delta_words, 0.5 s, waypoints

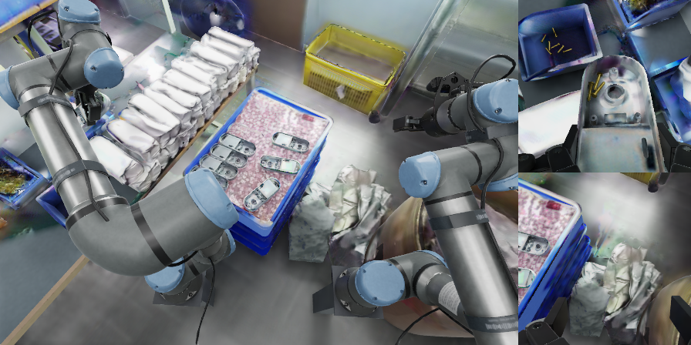R 437 622 489, 3 88 48, 100 1 -7, 87. L -493 633 543, -40 91 -14, -59 -14 79, 66. Camera 1046, 1 87 49, 100 -1 0

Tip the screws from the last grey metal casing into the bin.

R open 1 L left 65 down 57 near 117 tipaway 15 ccw 29 tipright 17 close 30
